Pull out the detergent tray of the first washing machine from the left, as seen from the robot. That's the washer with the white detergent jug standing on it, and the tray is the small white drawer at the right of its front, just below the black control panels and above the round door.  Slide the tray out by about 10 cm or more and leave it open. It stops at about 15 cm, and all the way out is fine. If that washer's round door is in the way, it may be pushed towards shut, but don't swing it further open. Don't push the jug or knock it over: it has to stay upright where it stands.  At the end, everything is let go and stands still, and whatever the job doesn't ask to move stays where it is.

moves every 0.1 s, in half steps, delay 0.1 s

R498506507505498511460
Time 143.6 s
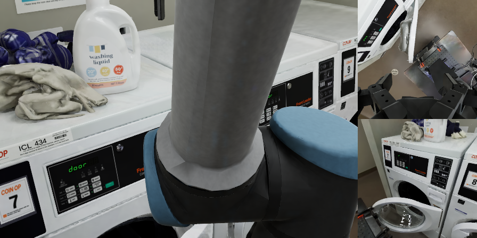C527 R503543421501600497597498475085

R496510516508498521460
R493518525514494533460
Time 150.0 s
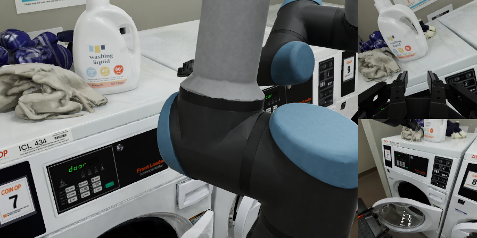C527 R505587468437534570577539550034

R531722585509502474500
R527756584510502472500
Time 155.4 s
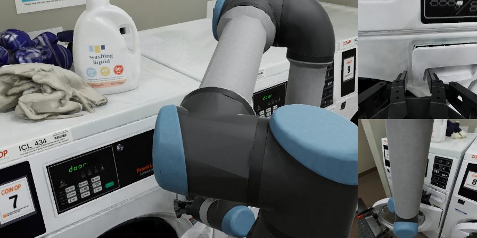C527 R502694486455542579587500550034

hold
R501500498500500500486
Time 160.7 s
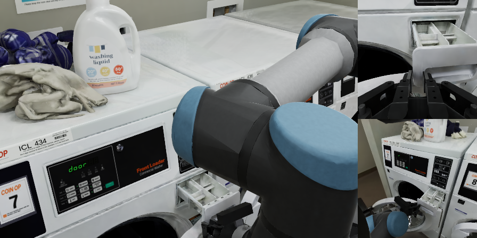C527 R520695461455542579587500550017

R510492484500500500540
R514482477500500500540
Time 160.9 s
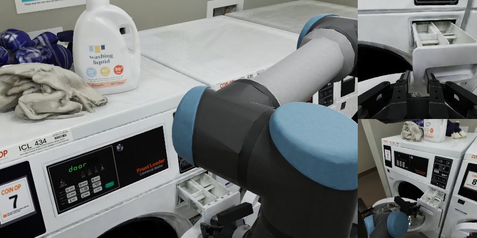C527 R520695460455542579587500550033

R515472473500500500540
R515450473500500500531
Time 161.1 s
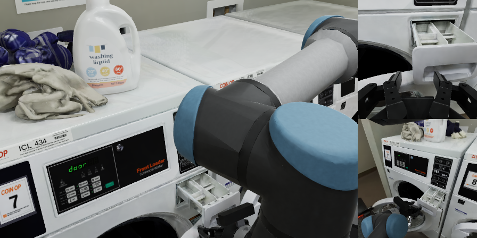C527 R521694459455542579587500550055

R512432476500500500528
R509418483500500500521
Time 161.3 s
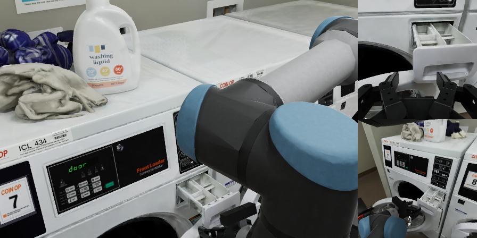C527 R522692457455542578587500550070

R507412489500500500509
R505430494
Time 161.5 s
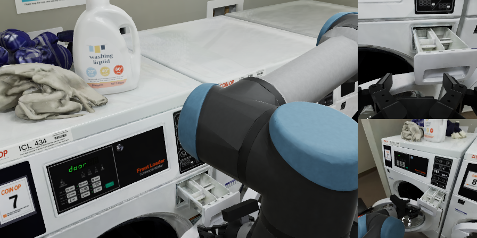C527 R522687456455542578587500550084

R503450497
R504470499
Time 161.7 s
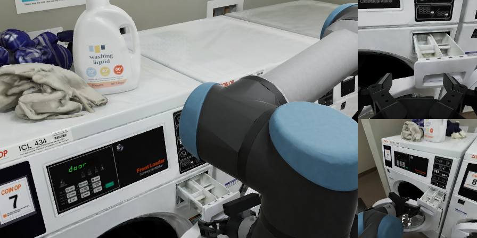C527 R523683456455543578587500550085

R502482499
R502490501
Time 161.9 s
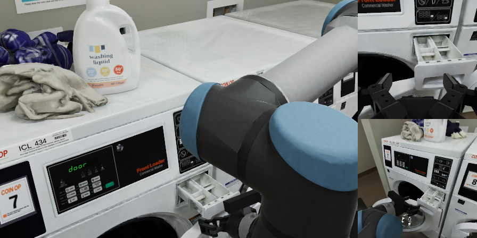C527 R523681455455543578587501550085

R502492501
R502494501
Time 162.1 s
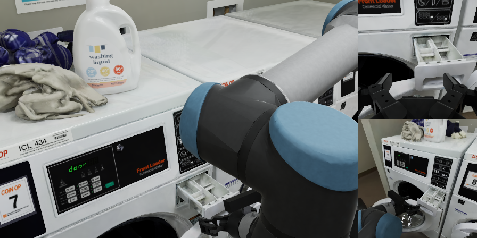C527 R523680455455543578587501550085

R502496501
hold
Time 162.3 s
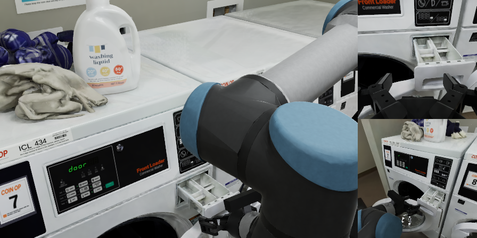C527 R523680455455543578587500550085

hold
hold
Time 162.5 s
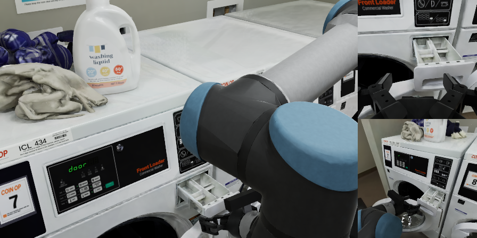C527 R523680456455542578587500550085

hold
hold
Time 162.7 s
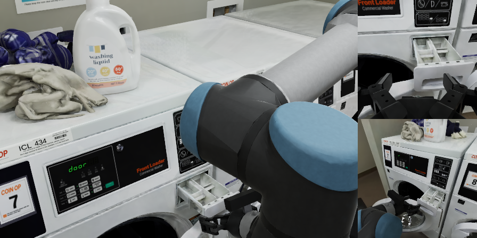C527 R523680456455542578587500550085

hold
hold
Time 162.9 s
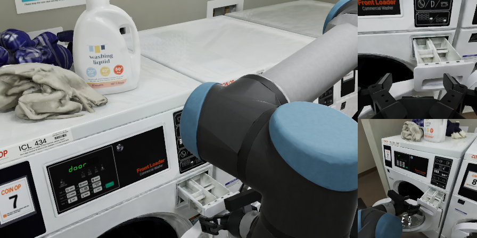C527 R523680456455542578587500550085

hold
hold
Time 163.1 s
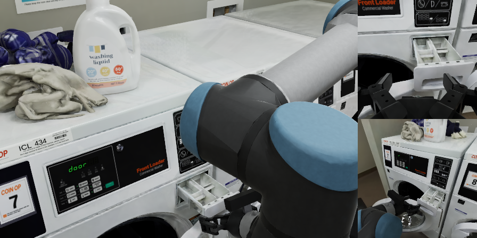C527 R523680456455542578587500550085

hold
hold
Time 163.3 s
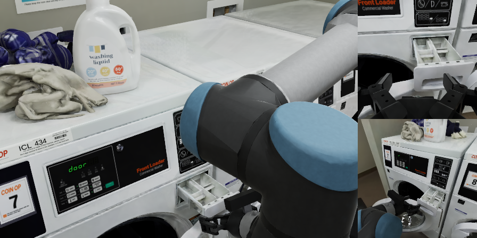C527 R523680456455542578587500550085

hold
hold
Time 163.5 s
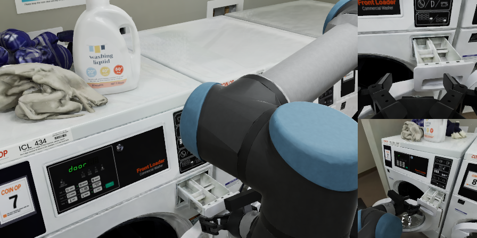C527 R523680456455542578587500550085

done
